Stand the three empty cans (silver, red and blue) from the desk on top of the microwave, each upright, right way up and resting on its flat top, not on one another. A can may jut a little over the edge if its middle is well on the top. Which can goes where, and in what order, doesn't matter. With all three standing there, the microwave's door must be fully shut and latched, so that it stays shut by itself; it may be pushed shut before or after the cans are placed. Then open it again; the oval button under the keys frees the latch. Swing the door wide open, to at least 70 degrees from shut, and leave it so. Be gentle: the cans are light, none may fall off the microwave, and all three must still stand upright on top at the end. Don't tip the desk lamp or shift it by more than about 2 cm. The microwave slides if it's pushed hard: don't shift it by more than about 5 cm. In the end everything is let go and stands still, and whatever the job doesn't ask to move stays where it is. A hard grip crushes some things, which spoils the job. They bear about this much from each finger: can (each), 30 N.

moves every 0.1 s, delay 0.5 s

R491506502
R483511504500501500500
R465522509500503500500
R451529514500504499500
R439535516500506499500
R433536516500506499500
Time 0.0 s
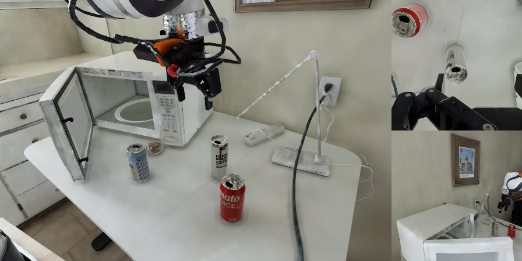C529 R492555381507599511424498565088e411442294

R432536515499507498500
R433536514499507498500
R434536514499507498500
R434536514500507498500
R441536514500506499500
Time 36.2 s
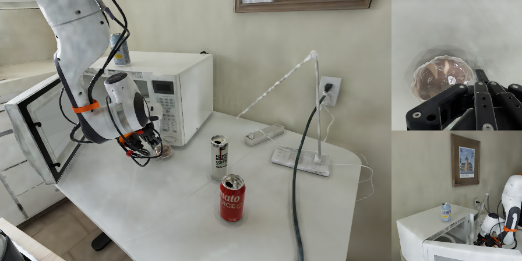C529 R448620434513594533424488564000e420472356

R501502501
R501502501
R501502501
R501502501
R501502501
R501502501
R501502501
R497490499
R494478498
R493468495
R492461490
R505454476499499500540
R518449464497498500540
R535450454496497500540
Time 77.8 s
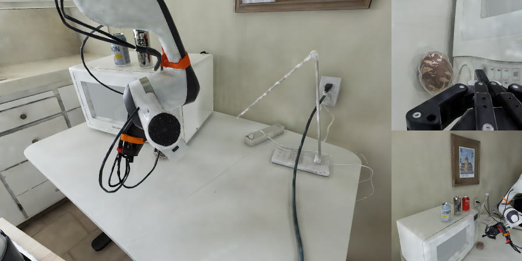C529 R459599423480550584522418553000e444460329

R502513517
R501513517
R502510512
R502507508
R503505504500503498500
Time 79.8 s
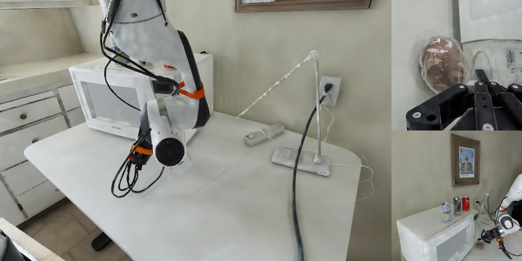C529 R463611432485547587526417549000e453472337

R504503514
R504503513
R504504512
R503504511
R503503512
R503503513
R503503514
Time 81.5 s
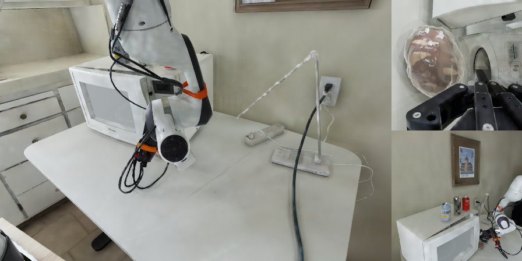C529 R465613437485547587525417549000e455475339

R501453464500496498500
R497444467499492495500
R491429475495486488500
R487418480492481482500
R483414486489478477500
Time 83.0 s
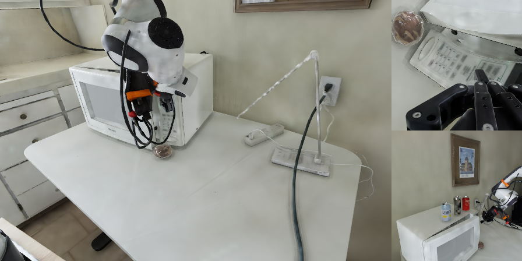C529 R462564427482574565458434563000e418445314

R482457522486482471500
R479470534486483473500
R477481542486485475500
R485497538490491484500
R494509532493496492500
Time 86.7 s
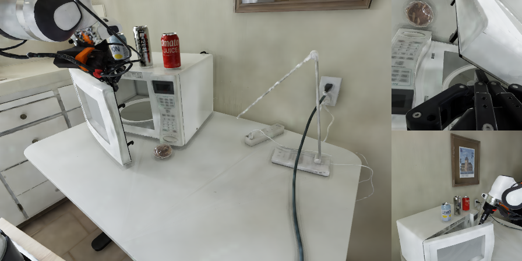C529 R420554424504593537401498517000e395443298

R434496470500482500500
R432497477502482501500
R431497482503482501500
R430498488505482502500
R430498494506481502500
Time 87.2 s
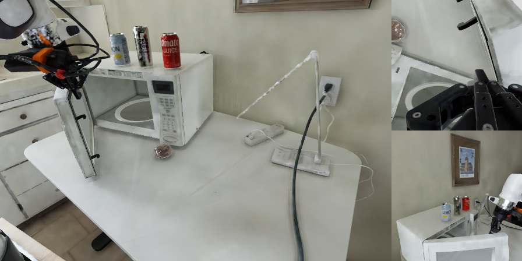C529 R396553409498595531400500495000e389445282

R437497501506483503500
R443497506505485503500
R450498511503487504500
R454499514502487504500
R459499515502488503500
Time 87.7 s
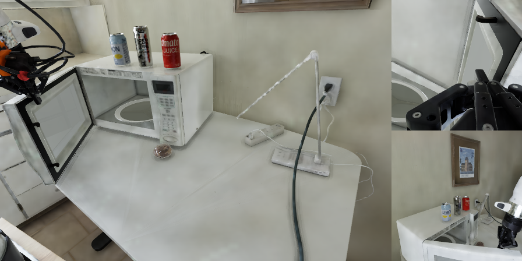C529 R369553403492595530404501473000e389446276

R462499515501488502500
R481491508502491502500
R500483502502494502500
R525475493502497501500
R542470483
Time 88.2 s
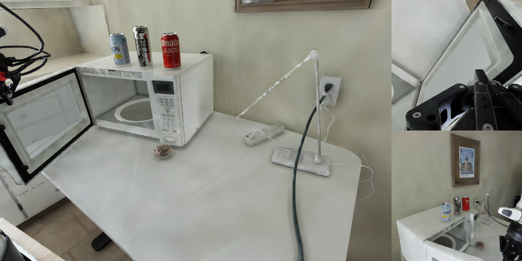C529 R350552404486594531409500458000e390445279

R544471479
R540476477503499502500
R525485480503499502500
R513492484503499502500
R505496489502498502500
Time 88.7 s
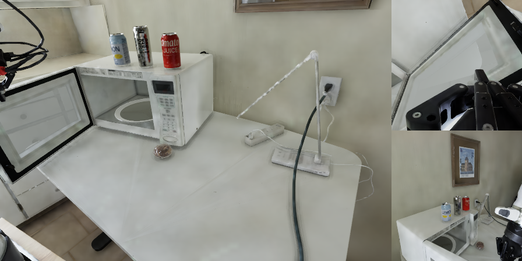C529 R350548405484594529412500452000e392445281

R501498492502498502500
R501498494502498503500
R501498495502499503500
R502498495
R501498497
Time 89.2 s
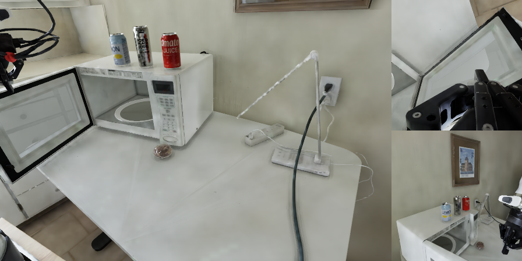C529 R359542401485594530412501452000e393447271

hold
hold
R500500502
R500501503
R500501503
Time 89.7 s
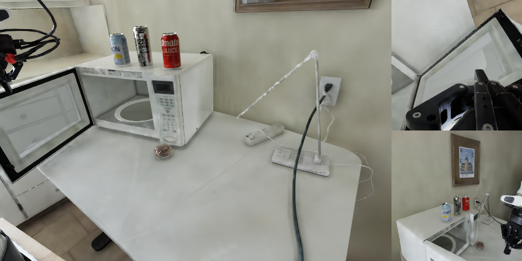C529 R360542399482594530413499451000e394447269

R500501502
R499501502
R499501502
hold
hold
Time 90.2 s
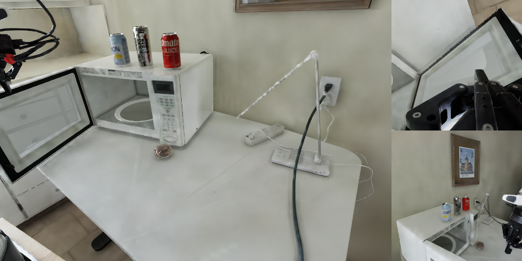C529 R360542399482593531413500451000e394448267

hold
hold
hold
hold
hold
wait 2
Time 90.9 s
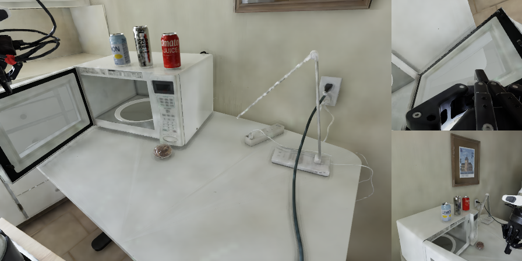C529 R360542399482593531413499452000e394447268

hold
hold
hold
R511502501500501499500
R522504503500503500500
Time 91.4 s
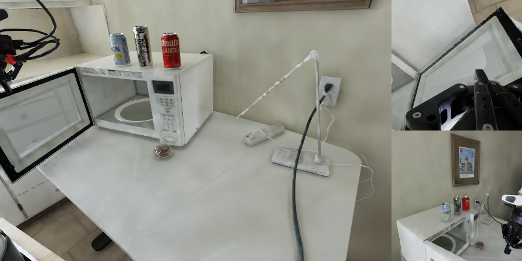C529 R359542400482593531413499451000e394447268

R544511506500508500500
R562518509500511500500
R575527510500515500500
R580533510500518500500
R580539509500520500500
R578543508501522500500
R575547508501523501500
R573549508500524501500
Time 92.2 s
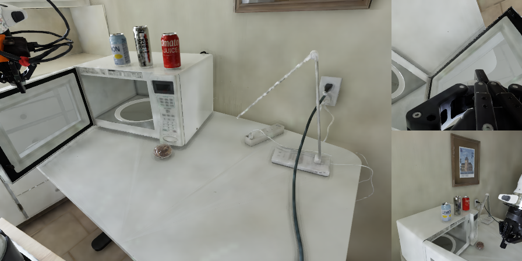C529 R373545403484593533408498460000e394446271

R571551508500526502500
R570551509500527503500
R570552510500527503500
R570552511500527504500
R569552514500527504500
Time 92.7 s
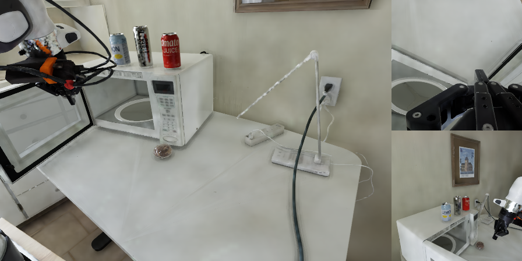C529 R403559407493593537401498487000e396444283

R569552517501526504500
R569552518501525503500
R570553519501524503500
R568552519501522503500
R567551519501520503500
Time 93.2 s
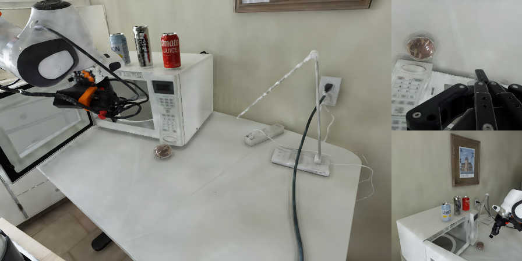C529 R431577410503592538402496519000e406443305

R556548519501516502500
R546545519501512502500
R530538517501507501500
R518531516501504501500
R509519512
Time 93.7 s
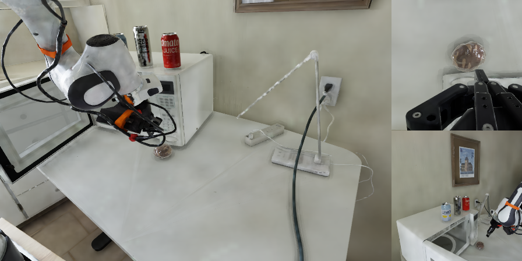C529 R457595414512592536411493546000e422451327

R504509509
R501501507
R499497505
R499496503
R498497502
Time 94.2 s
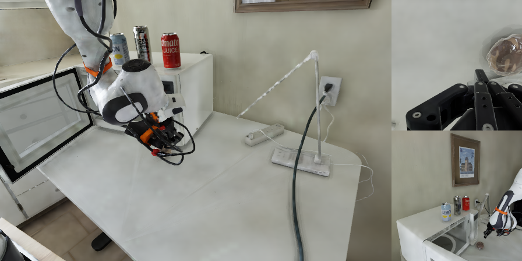C529 R470609418513593535417492555000e434461339

R498497501
R498498500
R498498499
R499499498
R499499497
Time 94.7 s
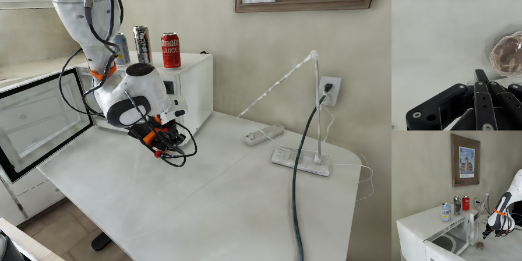C529 R470610419514593535417492555000e436463341

R499499497
R499499497
R499499498
hold
hold
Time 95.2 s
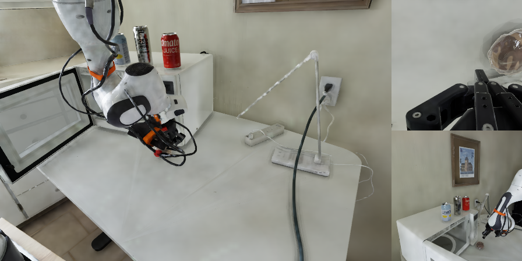C529 R470609420514592536417491555000e436463341

hold
hold
hold
hold
hold
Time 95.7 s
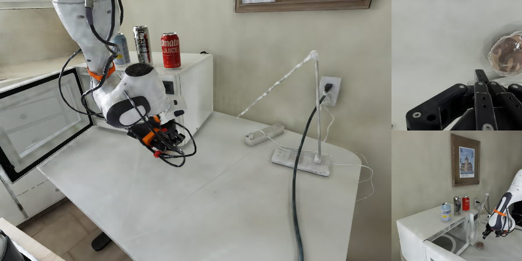C529 R470609419514592536417491555000e436463341

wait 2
R499510500
R499520500
R498530501
R498538502
R495533507
R492526512
R490516518
R488510520
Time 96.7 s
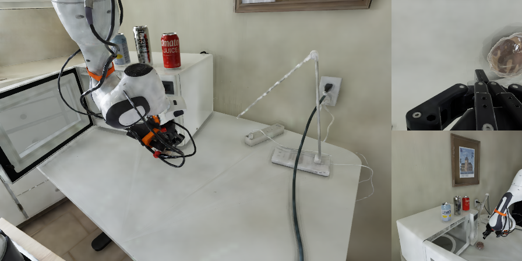C529 R469611419513593535417491554000e437464341

R486507520
R485507519
R487508517
R488508516
R489509515
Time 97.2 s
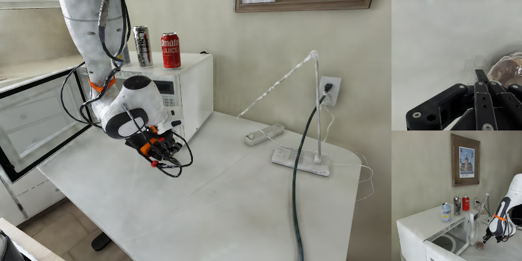C529 R465618420512593535416491554000e439469345

R490509515
R494509511
R498509508
R502509506
R504509505
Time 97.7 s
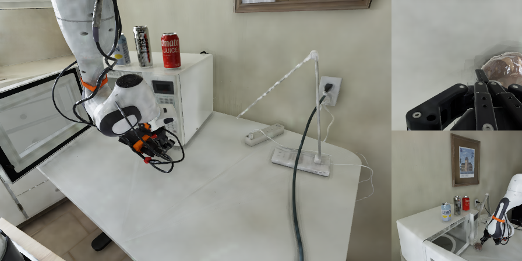C529 R459617424512592536416490553000e436469348

R505509504
R503509505
R501506504
R501504502
hold
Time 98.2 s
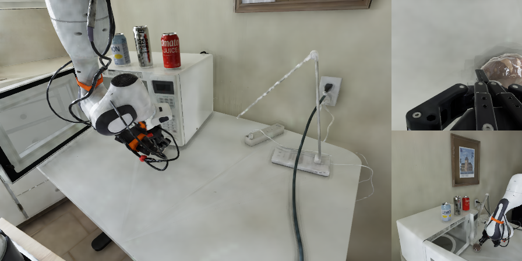C529 R456618426513592536416490554000e433470350

hold
R501498499
R500498499
R500498499
R500498499
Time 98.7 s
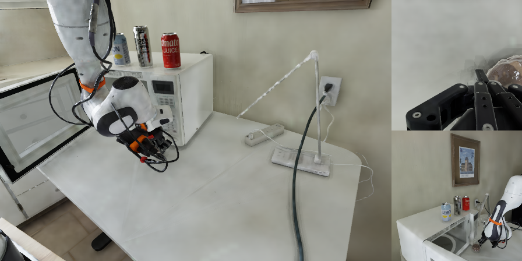C529 R457620427513593535417491555000e432472352

R500498499
R500498499
R500498499
R500498499
R500498499
R500498499
R500498499
R500498499
R499499498
R499499498
R499500498
R499500498
R499500498
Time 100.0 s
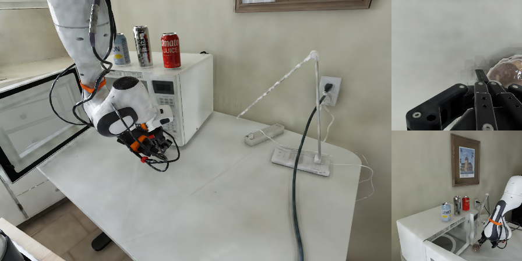C529 R457620428514592536417491555000e432472352

hold
hold
hold
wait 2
R500490497
R501479493
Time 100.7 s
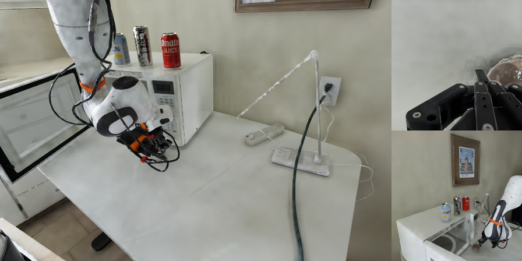C529 R457620427514592535417492555000e432471351

R501464486499499500500
R501453479497498501500
R500447475495496501540
R497444473493495501540
R493445474493494501540
R490448475493494502540
R490450475493494502540
R493452473492495502540
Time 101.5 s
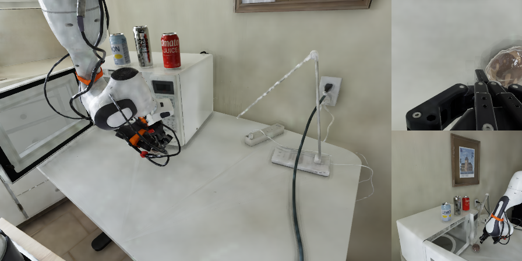C529 R459610423513593534416492554003e427463345

R495448470491495502540
R495443469491494502540
R495440470492494502533
R496439471492495502524
R497451479495496501515
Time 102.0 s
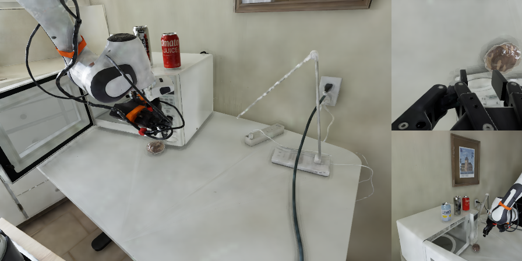C529 R459591415509596525412496547047e416450327

R500464485496498500507
R504480493
R506491497
R507497501499501497500
R508499502499501497500
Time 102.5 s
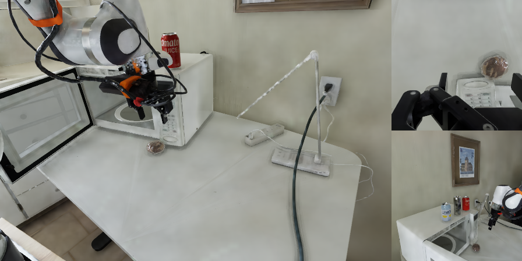C529 R457572403504599514408498539089e418443305

R508499502499501497500
R508499503499501496500
R507499503500501497500
R506499503
R505499504
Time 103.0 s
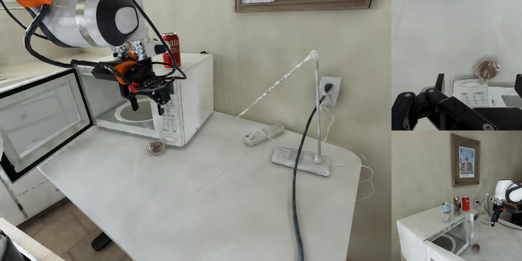C529 R456567401502599513408497538089e419443296

R504499504
R503500503
R502501502
R502502501
R501502501
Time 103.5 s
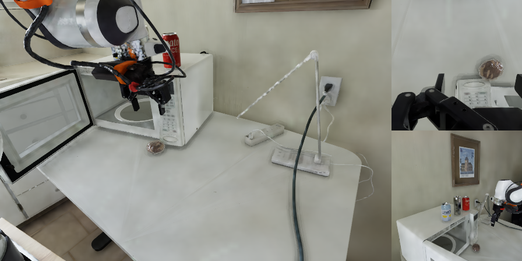C529 R457567401504599512408499539089e419443296

hold
hold
hold
hold
hold
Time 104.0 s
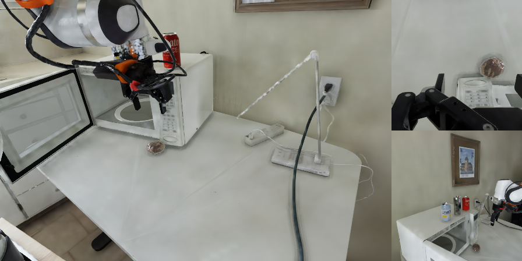C529 R458567401505599512408500539089e419443296

hold
hold
hold
hold
hold
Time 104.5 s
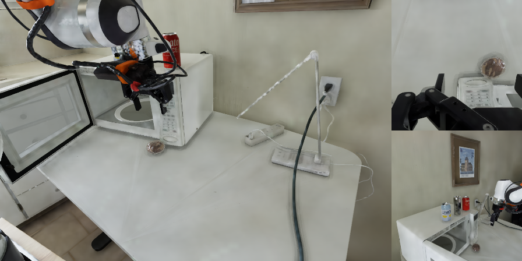C529 R458567402505599513408500539089e419443297

hold
hold
hold
hold
hold
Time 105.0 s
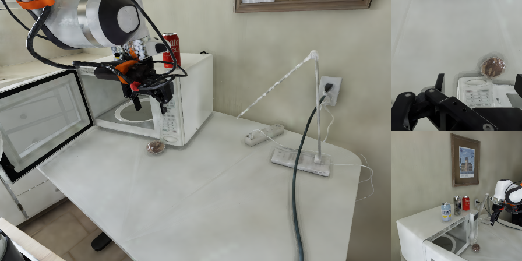C529 R458567402505599513408500539089e419443297

hold
hold
hold
hold
hold
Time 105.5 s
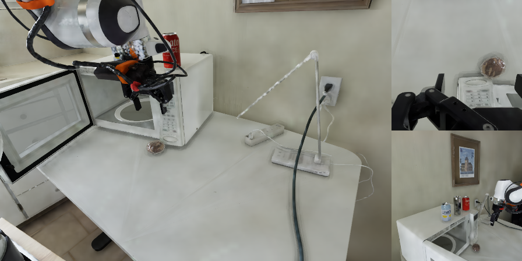C529 R458567402505599513408500539089e419443297

done
